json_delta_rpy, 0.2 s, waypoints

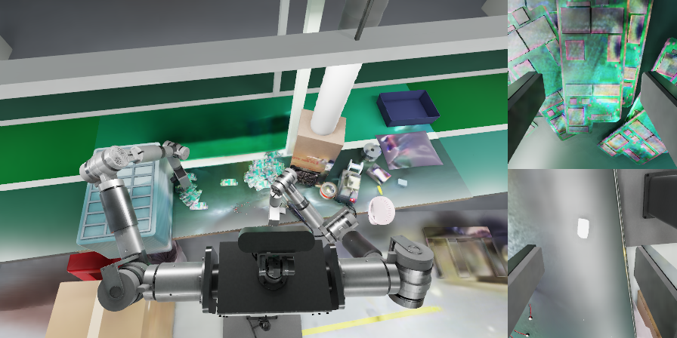R 337 -50 57, -1 1 -100, -100 9 1, 46. L 528 393 40, -8 -3 -100, 86 51 -9, 49. Camera -100 49 1295, 49 -1 -87, -2 -100 0

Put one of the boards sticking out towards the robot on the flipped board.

{"right": {"position": {"x": -0.2, "y": 0.1, "z": 0.1}, "grip": 0.56}, "left": {"position": {"x": 1.7, "y": -0.2, "z": 2.4}, "rotation": {"roll": 0.2, "pitch": -0.3, "yaw": -0.4}, "grip": 0.60}}
